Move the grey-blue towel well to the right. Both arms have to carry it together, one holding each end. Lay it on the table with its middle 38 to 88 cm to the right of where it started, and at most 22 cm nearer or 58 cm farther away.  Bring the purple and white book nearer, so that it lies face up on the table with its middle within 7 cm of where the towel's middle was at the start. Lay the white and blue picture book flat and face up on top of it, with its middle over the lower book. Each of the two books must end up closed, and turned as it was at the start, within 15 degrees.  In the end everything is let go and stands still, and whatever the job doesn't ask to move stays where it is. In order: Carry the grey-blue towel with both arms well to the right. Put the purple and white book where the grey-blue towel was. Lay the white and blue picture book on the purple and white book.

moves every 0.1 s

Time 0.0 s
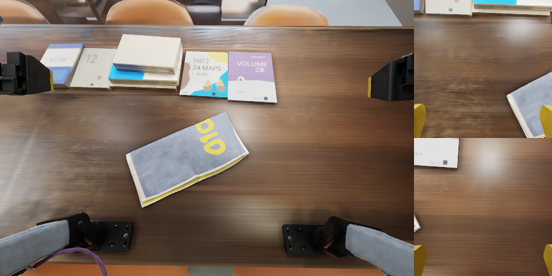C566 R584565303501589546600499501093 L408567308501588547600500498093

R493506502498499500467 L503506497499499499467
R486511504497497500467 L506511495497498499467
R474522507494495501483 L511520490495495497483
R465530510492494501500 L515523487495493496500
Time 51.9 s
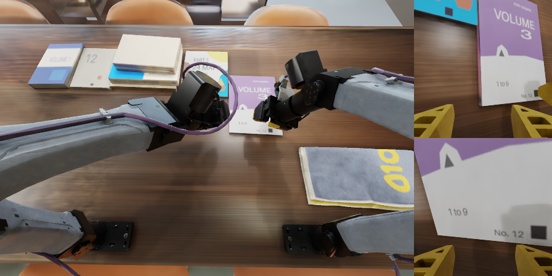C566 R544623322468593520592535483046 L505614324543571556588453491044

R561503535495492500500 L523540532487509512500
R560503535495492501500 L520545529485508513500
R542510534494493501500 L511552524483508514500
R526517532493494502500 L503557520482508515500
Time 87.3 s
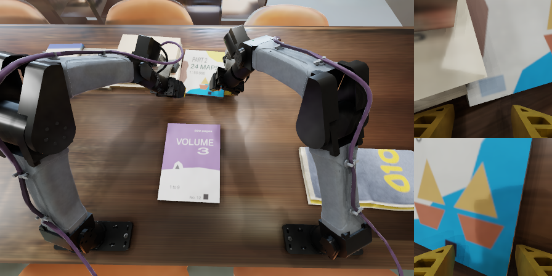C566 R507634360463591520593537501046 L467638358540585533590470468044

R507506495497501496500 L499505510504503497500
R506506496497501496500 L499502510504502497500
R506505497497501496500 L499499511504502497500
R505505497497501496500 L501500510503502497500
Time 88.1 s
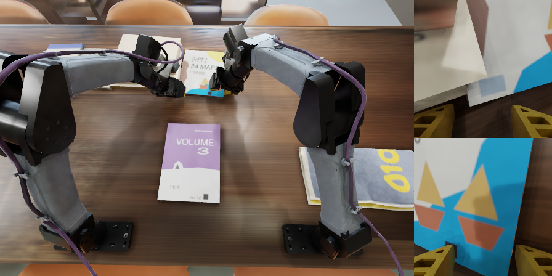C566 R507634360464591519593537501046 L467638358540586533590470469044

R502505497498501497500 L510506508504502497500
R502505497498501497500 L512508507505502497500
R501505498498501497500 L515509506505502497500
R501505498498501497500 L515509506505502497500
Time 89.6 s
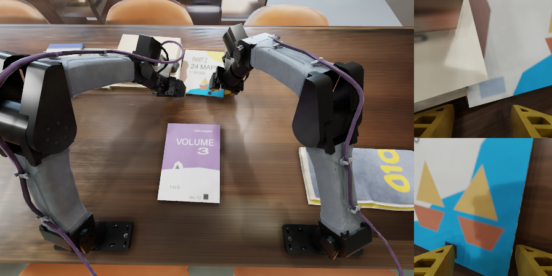C566 R507634361464592518593536501046 L467638358539586533591469471044

R522493496499501497500 L512500499505505497500
R526493496499502497500 L515501498505505497500
R531493495499502497500 L519502497505505497500
R535493495499503495500 L522502496505505497500
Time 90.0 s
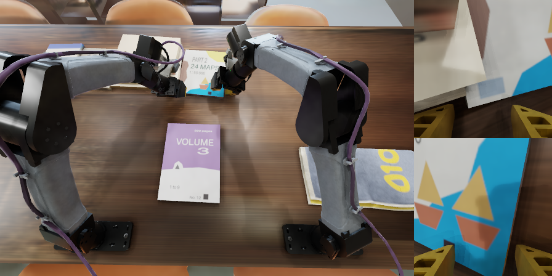C566 R509634361460590518592540502045 L468638358539585534591470471044

R532495495498503494500 L524503494504505497500
R528497495498503493500 L523503493504504497500
R523499493498503493500 L520504493502504497500
R520501492498503493500 L521504491502504497500
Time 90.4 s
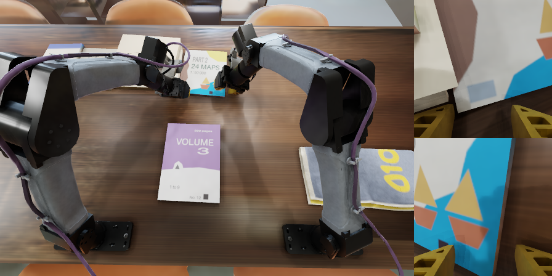C566 R512634362459590518591541503045 L471638358538585536591472470044

R520503491498503493500 L523504490501504496500
R520505491497503493500 L525505489501504496500
R520505491497503492500 L522505489500505496500
R520505491497503492500 L518505489499505496500
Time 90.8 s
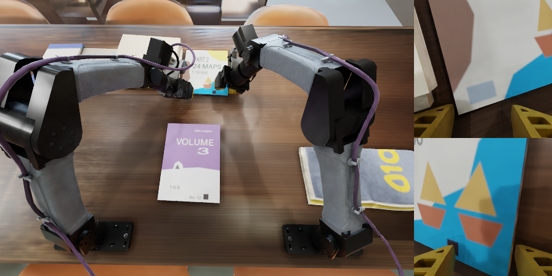C566 R512634362459589519591541503045 L473639358538584538591473469044

R520504491497503492500 L514505489498504495500
R520505491497503492500 L514505489498504495500
R520505491496503492500 L514505489498504495500
R520505491496503492500 L514505489499505495500
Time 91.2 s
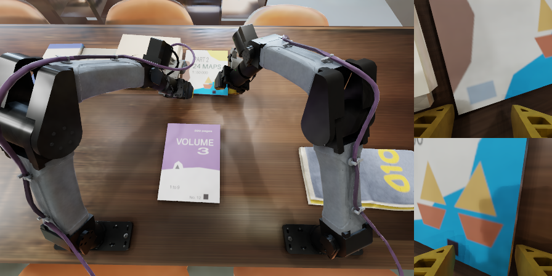C566 R512634362459589519591541503045 L473639358538584538591473469044

R520504491497503492500 L514505489499505495500
R520505491497503492500 L514505489499505495500
R514505493496503492500 L515505491499504495500
R507505495496503492500 L515506492499504495500
R501506498497502492500 L515506494499504495500
R496506500497502492500 L516507495499503496500
R490502500499500497500 L523504493499506493500
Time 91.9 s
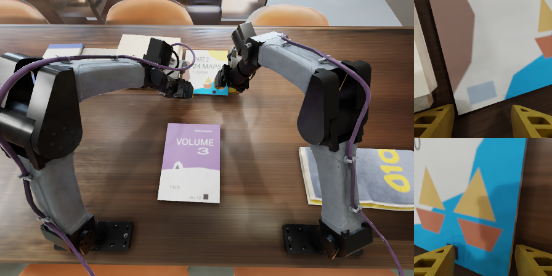C566 R512634363461590518592539502045 L474639358538584539591473470044

R482497497501497501500 L530500492499510490500
R476493497503495505500 L536497490500513487500
R469489497505493508500 L543494488500515484500
R468485498505493508500 L544488488500515484500
R468482498505493508500 L545483489501516484500
R468478498506493509500 L546477489501516484500
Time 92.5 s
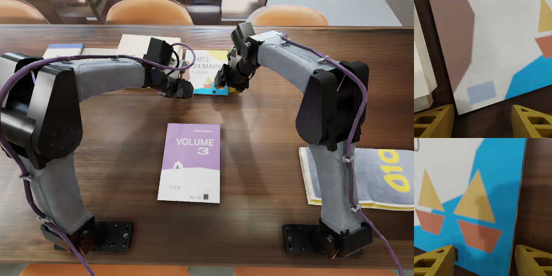C566 R512634363462591518592539502045 L474639358538584538592473470045

R467474498506493509500 L548471489501516483500
R467471498506493509500 L549466489502516483500
R466467497506493510500 L550460488503516482500
R466463493506493510500 L550455484503517482500
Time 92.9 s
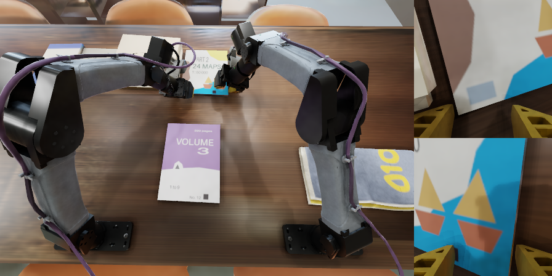C566 R512634363462591518592539502046 L474638358537585536592472471045

R466459488506493510500 L550450481503517482500
R465455483506492510500 L550445477503516482500
R465452478505492510500 L550440473504516481500
R465448474505492510500 L550436470504516481500
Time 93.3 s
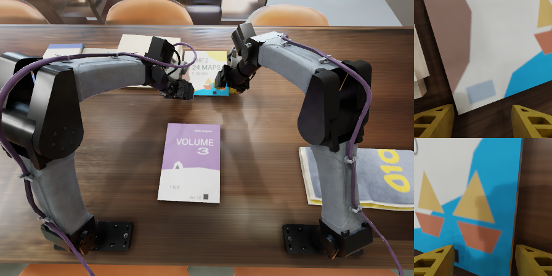C566 R512634362462591517592538502046 L474638355537587533591472471045

R464444472505492511500 L549431471506516481500
R462444476506492511500 L547433479508515480500
R460444482507492512500 L545436487509514480500
R458444486507493512500 L543441492510513480500
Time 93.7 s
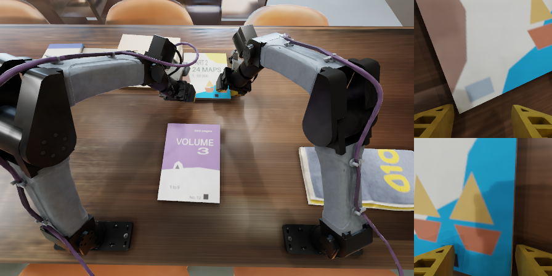C566 R513634359463592516593537501046 L476635350538588530591471470045

R458445486507492512500 L543444493510513480500
R458445486508492512500 L543444493510513480500
R458444487508492513500 L543444493510513480500
R459445486507492513500 L543444493510513480500
R458444486507492513500 L543444493510513480500
R457443481508492513500 L542444488510514480500
R456441475508492513500 L542443483510514480500
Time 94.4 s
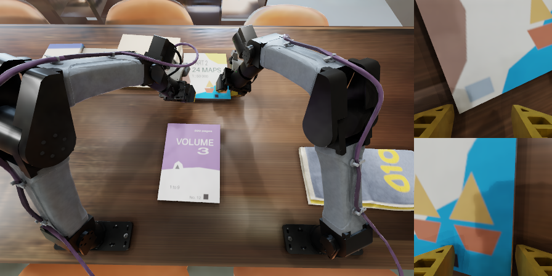C566 R513634358463592515593537502046 L476635349538588529591471470045

R454440466508492514500 L539444475510514480500
R453439462508493514500 L538443472512513479500
R452440459509493515500 L537443470513513479500
R453441461510494515500 L536444472514512478500
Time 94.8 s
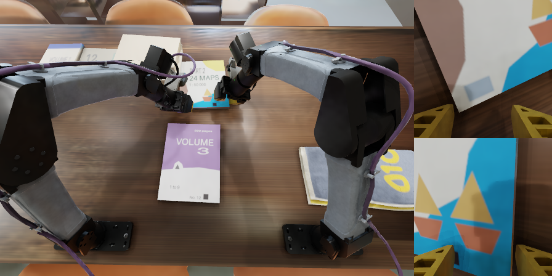C566 R511633347463592513593537503046 L473636338538589524591470470045

R455444464511495515500 L536445477516511478500
R456446466511496515500 L536447480517511478500
R458451478511496515500 L537453490517511479500
R461455489511496515500 L538457501516510480500
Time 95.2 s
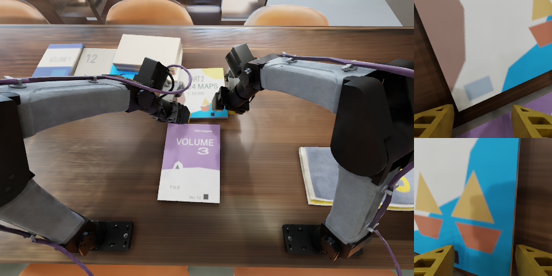C566 R509634338464592513593536503046 L472636329539589525590469470045

R463458498511496515500 L539461509517510480500
R464460500511496515500 L538464511516510481500
R465463500511496514500 L537467511516510481500
R466467500511496514500 L537471511516509482500
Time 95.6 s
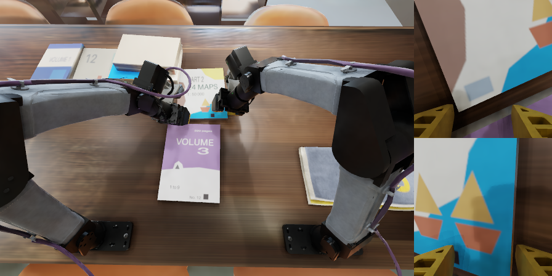C566 R509634338464592515593536502046 L472637329539588527590469470045

R466467500510495513500 L537471511515509482500
R466467500509495513500 L537469510514510483500
R466467499509495513500 L537468509513510483500
R466467499509495513500 L537468509513510483500
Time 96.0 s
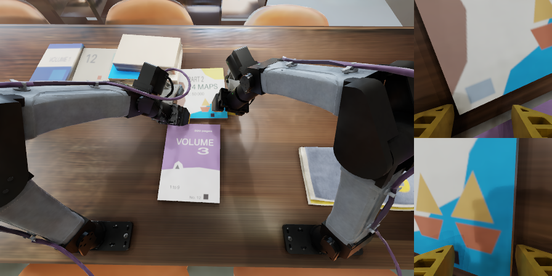C566 R509634338463592516593537502046 L472638330540587528590469470045

R466467499509495513500 L537468509513510483500
R466467499508495512500 L537468509513510483500
R466467499508495512500 L537468509513511483500
R466467499508495512500 L537468509513511483500
R482473500506495508500 L521472510512506487500
R498479501504496504500 L506476510512501491500
R512483504502497500500 L493478513511495494500
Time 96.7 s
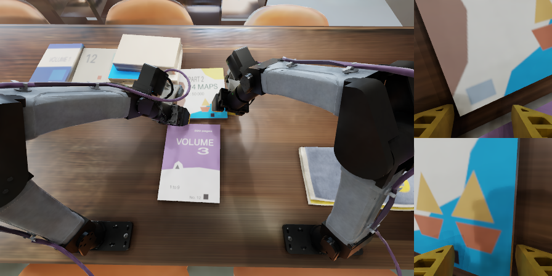C566 R509634338463591516593537504046 L472638330540587530590469470045

R526487507499499496500 L480478515509490497500
R526483516498502496500 L479474525506481498500
R523478524497505497500 L477470533504474498500
R514477527497506498500 L482469543503472498500
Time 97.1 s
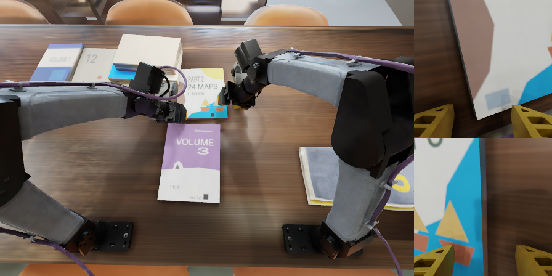C566 R515633345465592516593536502046 L468636334535587536594469483045

R509479525496505498500 L486471550503473498500
R504486519496503498500 L491485548502481499500
R502492514496502498500 L491499542500488499500
R501496506496502499500 L492505531500493500500
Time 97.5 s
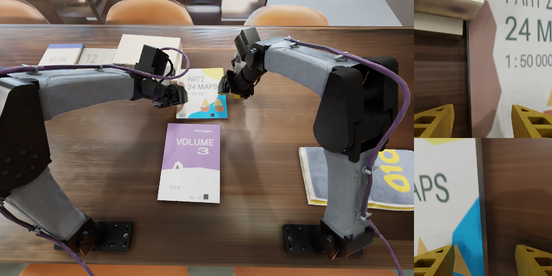C566 R515633355465592517594535499046 L468636348529586541595469499045

R500495502497501499500 L493503525502496499500
R500493499 L494497517503497499500
R500494498 L495495514504498498500
R499497496 L495498512504498498500
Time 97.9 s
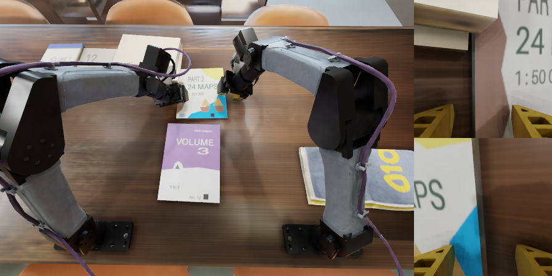C566 R515635356466593516594535498046 L468638351528587541595470500045

R499499496 L495501511504498498500
R498502496 L495505510504498499500
R498505497 L495508509503498499500
R498505497 L494508507
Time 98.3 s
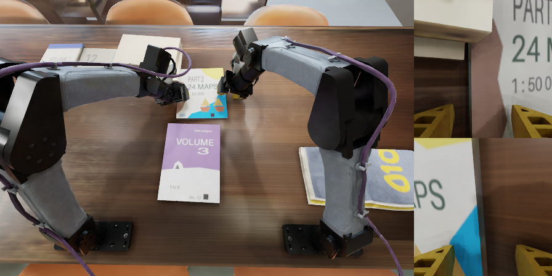C566 R515635356466593516594535498046 L469638353529585543595468500045

R499504497 L493508504
R499505497 L492509502
R499504497 L492509501
R499504497 L492509501
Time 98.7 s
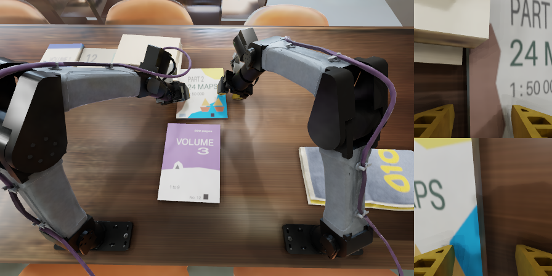C566 R515635356466593516594535498046 L469638353529585544595468499045

R499504497 L492509500
R499504497 L492509500
R499505497 L492509500
R498504497 L497508500
R497502497 L502507500
R497501497 L507506500499497500500
R496501497 L509505500499497501500
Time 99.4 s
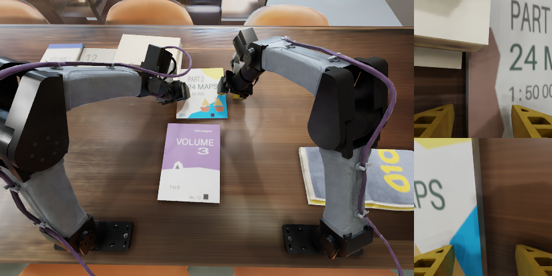C566 R515635356466593516594535498046 L470638354528585545595468501045

R494501497 L512506498
R492502497 L514506497
R491502497 L514506496
R490503495 L515507496
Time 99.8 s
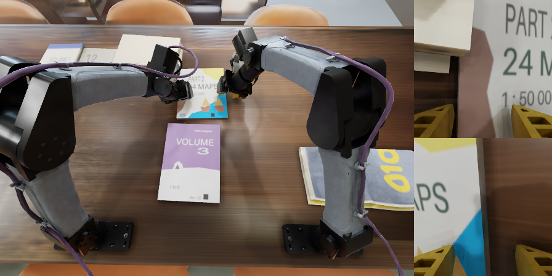C566 R514635356465592516594535498046 L472638355524585547596471504045

R489503494 L519507495498501498500
R488504494 L521508494497502497500
R479501493499498502500 L526503493498505493500
R471498491500495505500 L530499492499509490500
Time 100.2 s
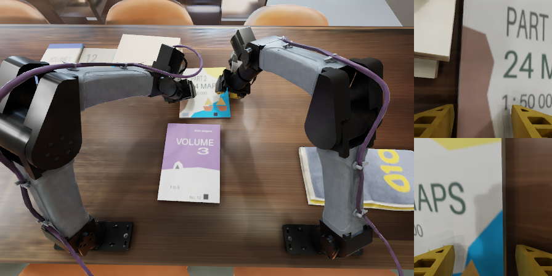C566 R512634357465592517593536499046 L474638356523584548596472505045

R466495489500494508500 L534495491500512487500
R461492488500492511500 L541491492501514483500
R462492488500493511500 L540491492501514483500
R463492488500493511500 L540491492501514484500
R463492488499493511500 L540491492501514484500
R463492488499493511500 L540491492501514484500
R463492488500493511500 L540491492501514484500
R463492488500493511500 L540491492501514484500
R463492488499493511500 L540491492501514484500
R463492488499493511500 L540491492501514484500
R461487489500493512500 L542485492501515483500
R459482490500492512500 L544479493502515482500
R458477490501492513500 L545473494503516482500
R456472491501491514500 L547467495503516481500
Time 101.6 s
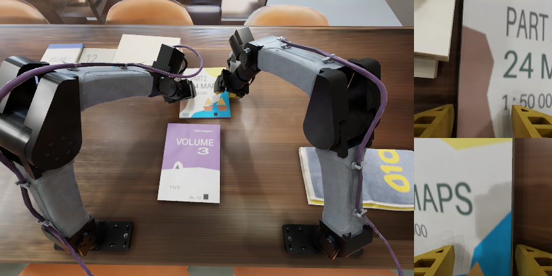C566 R512634357464592517593536499046 L474638356523584548596472505045

R455466491501491514500 L548460495503516481500
R454460491502491514500 L549453496503516481500
R454454490503491515500 L550446497504516481500
R454448490503491515500 L550439500507516480500
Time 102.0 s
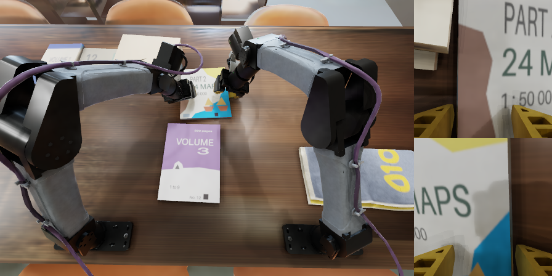C566 R512634357465593515593535499046 L475638355523587544596472505045

R453442491504491516500 L551433502509516479500
R452438491505491516500 L551427504510516479500
R452437490505491517500 L552421505511516478500
R452437489505490517500 L553416506513516477500
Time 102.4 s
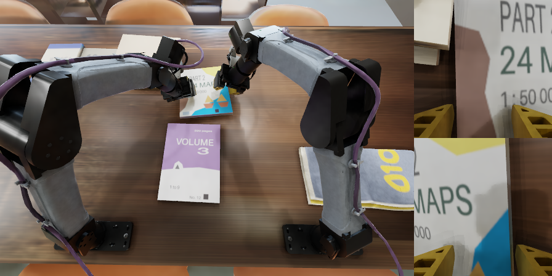C566 R511629358465592515593536499046 L474635354522589540596474506045

R452441489505490517500 L553420507514515477500
R452447488505490517500 L553424507515515476500
R452452488505491517500 L553427506515515477500
R452454488505491517500 L553428506515515477500
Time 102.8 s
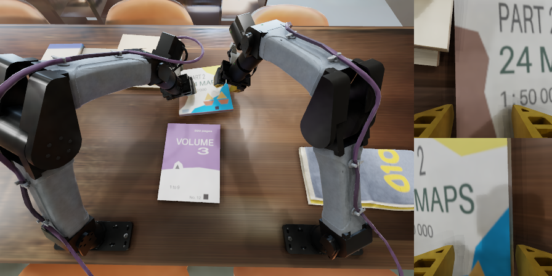C566 R511626358465592515593536499046 L475634354522589540596474506045

R452454488505491517500 L553428506515515477500
R452454488505490517500 L553428506515515477500
R452454488505490517500 L553429506515515477500
R452454488505490517500 L553429506515515476500
R451453485505492517500 L553427501515517476500
R450453482505494518500 L554424496514519476500
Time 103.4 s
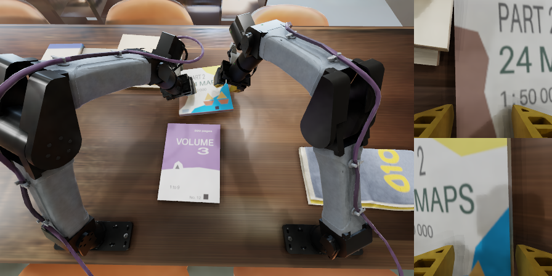C566 R511627358465592515593536499046 L475633354522589539596474506045

R449452474506495518500 L554423485512522475500
R448449467507496519500 L554421475511523475500
R446438457509496520500 L552425463509522474500
R446430452511495521500 L550430454507520475500
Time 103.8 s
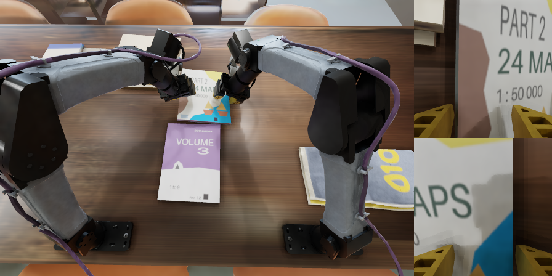C566 R511633347466594510594535493046 L475628348527589537595470502045

R447427451513495522500 L550439447504518475500
R449427454514495522500 L550447444502517476500
R448429457515494523500 L548452442500516475500
R446430459516494524500 L546454441499514475500
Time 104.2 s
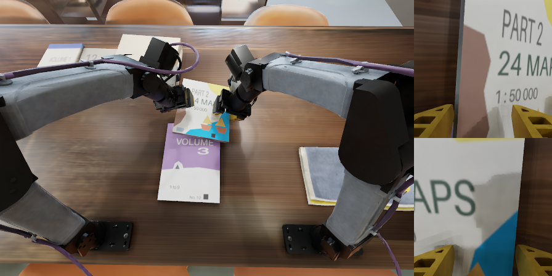C566 R510631329466594507594534491046 L474626333529590531595469500045

R442430459516494525500 L542456440498513474500
R439429459517495525500 L538457440498512474500
R435428461517495526500 L534459440498511473500
R433428462517495528500 L533460440497511473500
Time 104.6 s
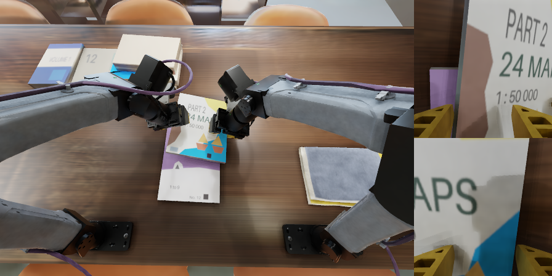C566 R507631312467594506594533492046 L471625316529592525595469503045

R432428463517496529500 L532461441497511472500
R432429463516496530500 L531464441497510472500
R432430464516496531500 L531468442497510472500
R432431467515497532500 L530470445496510473500
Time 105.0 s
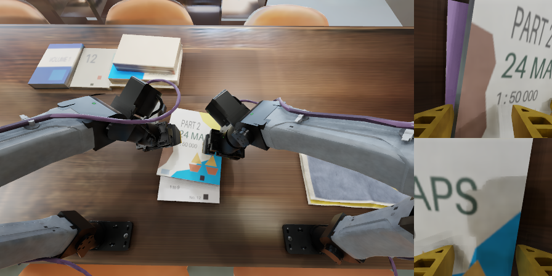C566 R502630294469595506595532493046 L466625300531593520594467506045

R438437484515498532500 L533476462498509474500
R443443500515499531500 L536482477500509475500
R448446512515499531500 L538484488501508475500
R450449513515498529500 L540482494503509475500
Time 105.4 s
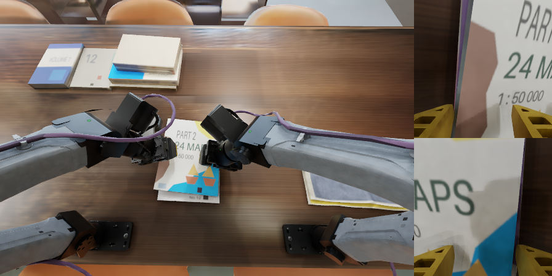C566 R500631289467594507594533492046 L464629292530594516594468509045

R452453513514497528500 L541481497504509476500
R453457513514497526500 L541482498504509476500
R454460513513497525500 L540484498503508477500
R455464512513497524500 L540485498503508477500
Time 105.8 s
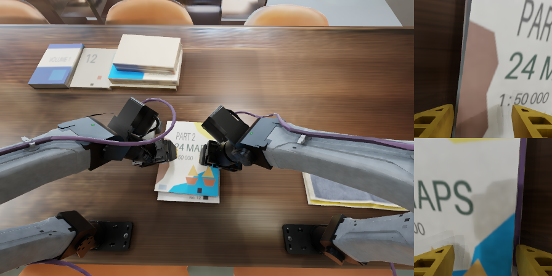C566 R500631289466594508594534492046 L463632292530594516594468509045

R455463512513497524500 L540481499503508477500
R455463512513497524500 L541477499504508476500
R455462512512497524500 L541476500504509476500
R455461512512497524500 L541476500504509476500
R455461512512497524500 L541476500504509477500
R455461512512497523500 L541476500504509477500
R455461512512497523500 L541476500504509476500
R455461512512497524500 L541476500504509476500
R465466510511499520500 L532479500503508479500
R474470509510500517500 L524482499502508482500
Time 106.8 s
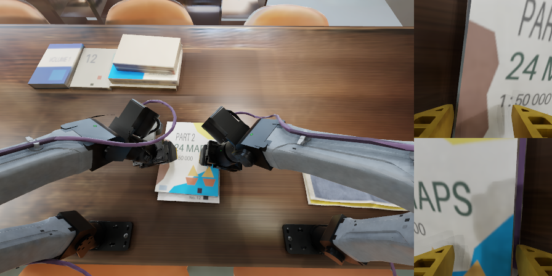C566 R500631289466594508593535492046 L463633291530594515594468510045

R486476506508502512500 L512487499501508485500
R499482504506504507500 L500491499500507489500
R511487502505506502500 L490495498499506494500
R524492500503508497500 L479499497499505499500
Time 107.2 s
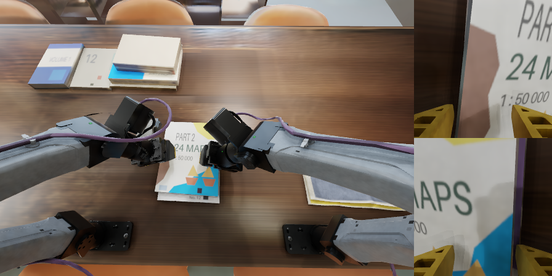C566 R500631289464593510593537492046 L462633292534593514593465508045

R534483500502507497500 L472491498499505500500
R544475500501506496500 L469482498499505500500
R549456505502505497500 L468463504500505498500
R546441508503502499500 L470443513502506496500
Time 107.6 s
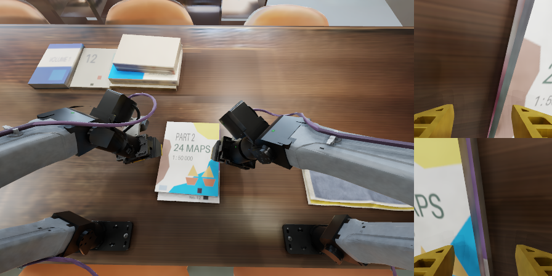C566 R511627292467594512593534485046 L451630295529595510595470511045

R540438508503500499500 L475437516504506494500
R532439507 L478442509503507495500
R524449500501497500500 L484457496500507495500
R521458494500497500500 L489466492499507496500
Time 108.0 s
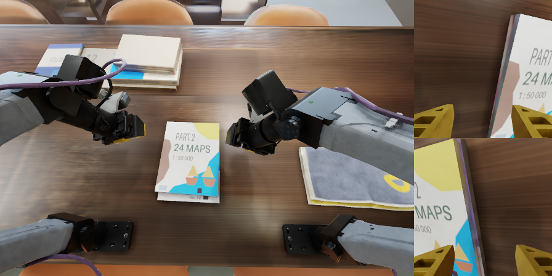C566 R519615298468594514593534485046 L443616302530594513594469509045

R515468489 L495477490499506495500
R511473489 L499484491500505495500
R507475490502499502500 L501488492501504495500
R505474493503499502500 L502489494501503495500
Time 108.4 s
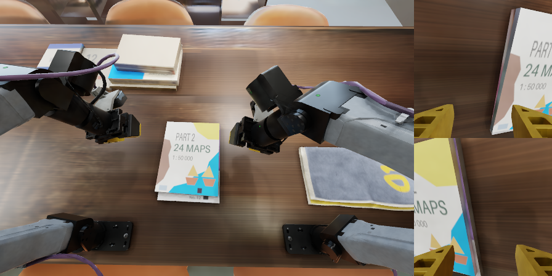C566 R521614297469595510594532486046 L442614301530595510595469507045

R505474494504500503500 L503489495502503495500
R504474495504500503500 L503489496502502495500
R503477496504500503500 L502489497503502496500
R502483498503500502500 L502489499503501497500
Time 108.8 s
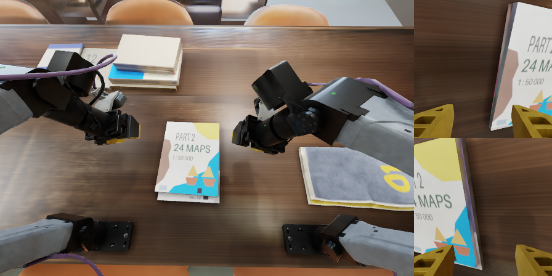C566 R522609295468594512593534487046 L442613300533594509594466506045

R502492498 L501491500503501498500
R501498499 L501494501
L500498500
hold
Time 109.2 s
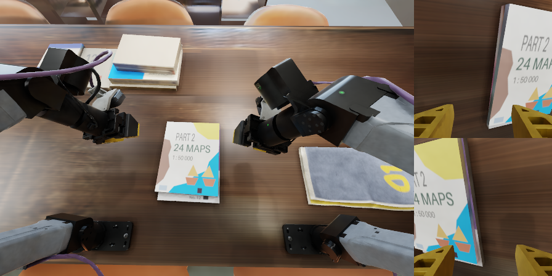C566 R522607295468594512593534487046 L442611300535593510593465505045

hold
hold
hold
hold
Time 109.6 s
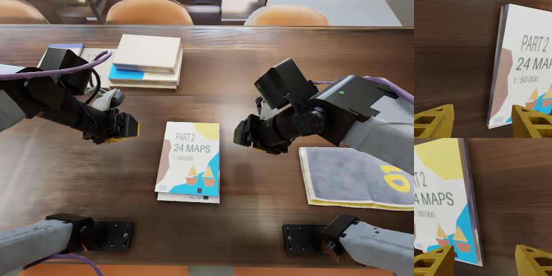C566 R522607295468594512593534487046 L442611300535593511593464504045

hold
hold
hold
hold
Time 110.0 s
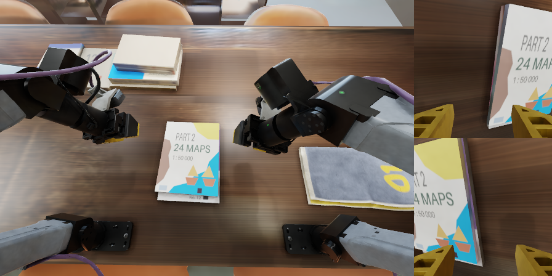C566 R522607295468594512593534487046 L442611300535593511593464504045

hold
hold
hold
hold
